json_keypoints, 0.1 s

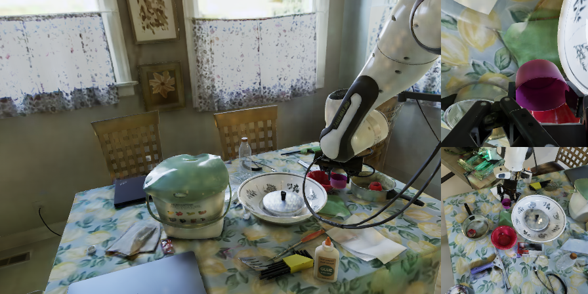R 445 -347 139, 6 -34 -94, 98 20 0, 57. Camera 160 554 629, 64 -68 -37, -75 -66 -7
{"arm": {"points": [437.7, -306.4, 252.0, 407.6, -354.2, 139.3, 482.8, -339.2, 139.0]}}

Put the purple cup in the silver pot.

{"arm": {"points": [434.4, -353.1, 241.0, 420.7, -398.2, 129.2, 457.0, -394.2, 129.1]}}
